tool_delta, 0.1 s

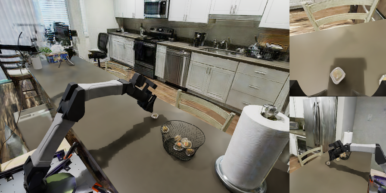R 41 496 748, 67 64 39, 49 1 -87, 46. Camera 578, 2 48 88, 100 -3 0

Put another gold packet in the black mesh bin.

R483497513498497500501
